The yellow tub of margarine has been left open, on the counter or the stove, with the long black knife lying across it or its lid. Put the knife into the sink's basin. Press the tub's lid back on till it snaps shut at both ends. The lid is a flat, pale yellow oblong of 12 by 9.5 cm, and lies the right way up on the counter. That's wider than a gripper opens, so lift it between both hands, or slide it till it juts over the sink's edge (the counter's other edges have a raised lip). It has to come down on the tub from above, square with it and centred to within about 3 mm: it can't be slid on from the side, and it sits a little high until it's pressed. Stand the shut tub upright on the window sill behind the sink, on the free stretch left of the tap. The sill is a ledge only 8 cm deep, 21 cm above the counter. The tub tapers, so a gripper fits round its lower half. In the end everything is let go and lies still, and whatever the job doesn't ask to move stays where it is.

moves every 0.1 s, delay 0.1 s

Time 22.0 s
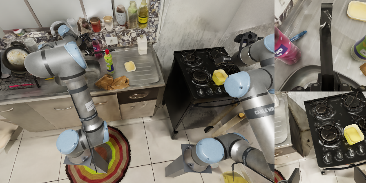C557 R615642383503586551600501492088 L404722487536590526555502416023

L405526462500498498490
L419522464500498498490
L436518469
L455513477
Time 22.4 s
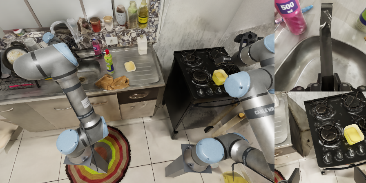C557 R615642383503586551600501492088 L379729476537589526557501418023

L473508486
L486504492
L494502496
L497501498
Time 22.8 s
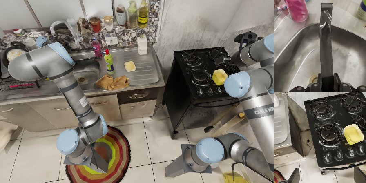C557 R615642383503586551600501492088 L373730473537589527557501418023

hold
hold
hold
hold
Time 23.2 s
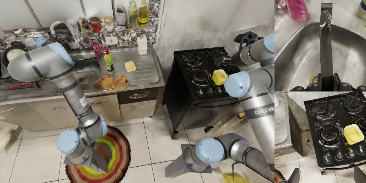C557 R615642383503586551600501492088 L372731472537589527557500418023

hold
L496512501
L484545503501498498490
L470590502502497497490
L459634496502495495490
L465617495502496496490
L466632486502496495490
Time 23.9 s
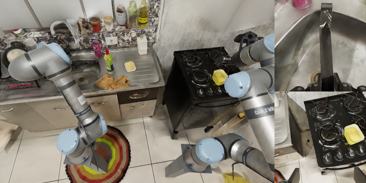C557 R615642383503586551600501492088 L365752472539587529559500420023

L477597487502497497490
L480601481502497497490
L485585482502497497490
L490563485501498498490
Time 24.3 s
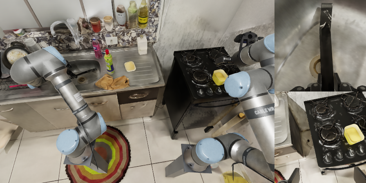C557 R615642383503586551600501492088 L359777469540586532562500421023

L494542489
L497524494
L499513496
L500507498
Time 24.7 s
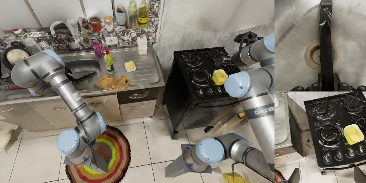C557 R615642383503586551600501492088 L358786467541585533562500422023

L500504499
hold
hold
hold
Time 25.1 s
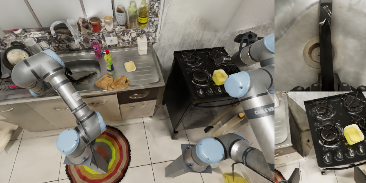C557 R615642383503586551600501492088 L358788466541585533562500422023

L500498501
L500498501
L500498501
L500498501
L500498501
L500498501
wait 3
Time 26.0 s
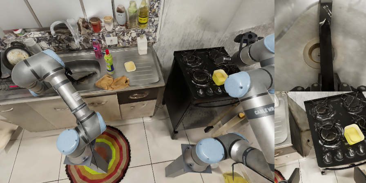C557 R615642383503586551600501492088 L358787466541585533562500422023

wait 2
L500504500
L500508500
L500510500
L501513499
L501511499500500500520
L501508499500500500520
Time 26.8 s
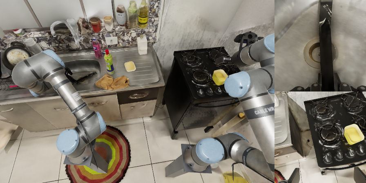C557 R615642383503586551600501492088 L358788466541585533562500422023

L501506499500500500520
L501505498499500499520
L501505497499500499519
L501505497499500499505
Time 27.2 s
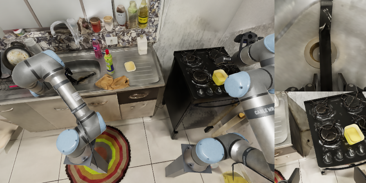C557 R615642383503586551600501492088 L357789467541585533562501422043

L501504498
L501504498
L501504498
L501504497
L501504497
L501504497
L501504497
L502495498
L503486498
L516472503498500500500
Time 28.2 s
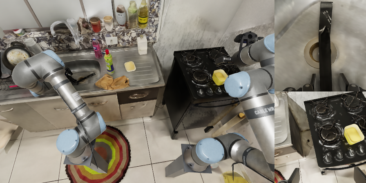C557 R615642383503586551600501492088 L358789467541585533562500422042

L528458509497501500500
L545451515496502501493
L557447519495503501493
L565446522495504501489
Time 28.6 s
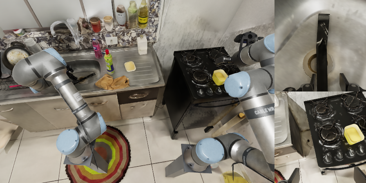C557 R615642383503586551600501492088 L365779470541586531562499421042

L569445524495504501489
L553458519496503501489
L554457519496503501492
L556457520495503501494
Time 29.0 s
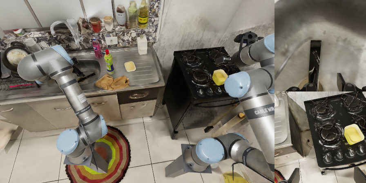C557 R615642383503586551600501492088 L378768475541587527559496420033

L562453522495503501493
L567449524494504501494
L570446525494504501492
L554458519496503500493
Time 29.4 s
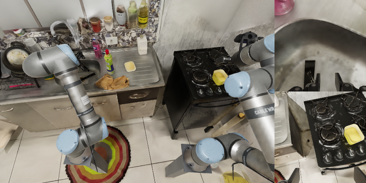C557 R615642383503586551600501492088 L392757480541588522557493418027

L554458519496503501494
L556457520496503501492
L561452522495503501494
L567448524494504501492
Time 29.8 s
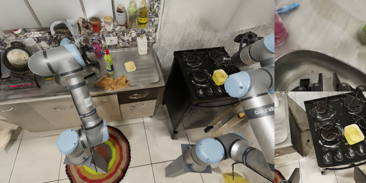C557 R615642383503586551600501492088 L407745487541589517555490417020

L570446525494504501492
L554458519495503501490
L555458519496503501492
L556458519495503501494
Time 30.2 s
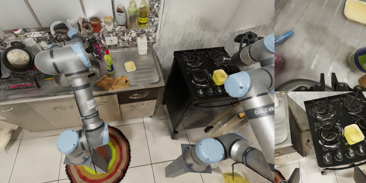C557 R615642383503586551600501492088 L422733493541590512553487416012

L561455521495503501493
L566451523494504501494
L568450524494504501493
L568450524494504501493
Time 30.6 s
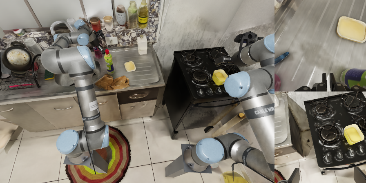C557 R615642383503586551600501492088 L436722499541591507550484415007

L558458520495503501493
L549465516496503500495
L533478510497502500500
L521487506
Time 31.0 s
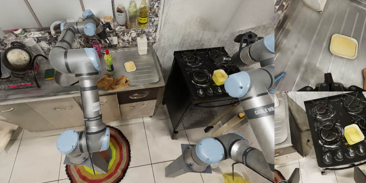C557 R615642383503586551600501492088 L448712504541591503548481414002

L511495503
L506499502
L503501501
L501502500
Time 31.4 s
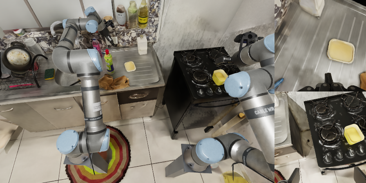C557 R615642383503586551600501492088 L452709505541591502547481414001

L501502500
L500502500
hold
hold
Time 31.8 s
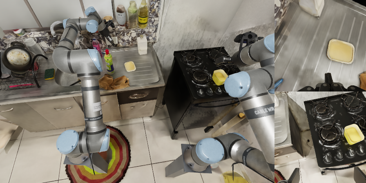C557 R615642383503586551600501492088 L452710505541591501547480414001

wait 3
R501502503499500499500
R504507513497499498500
R509515527494497495500
R516526544490495492500
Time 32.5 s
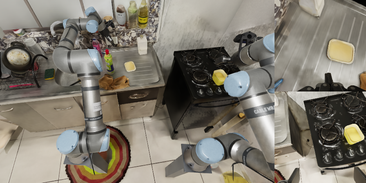C557 R616643385504586550600500492088 L452710505541591501547480414001

R525540559487493490500
R535557572483491489500
R546574580480490488500
R557591583477488489500
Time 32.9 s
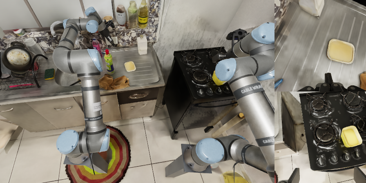C557 R621653400509591540600490499088 L452710505541591501547480414001

R548575564482491492500
R555586560481490493500
R560596554480490495500
R549578540484492496500
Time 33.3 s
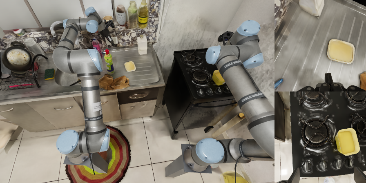C557 R633673417514596526598483510088 L452710505541591501547480414001

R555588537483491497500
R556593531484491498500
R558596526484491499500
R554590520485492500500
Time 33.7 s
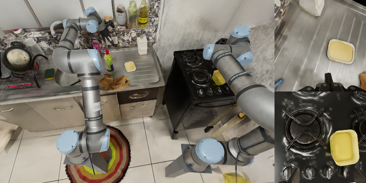C557 R646695426516598513596482519088 L452710505541591501547480414001

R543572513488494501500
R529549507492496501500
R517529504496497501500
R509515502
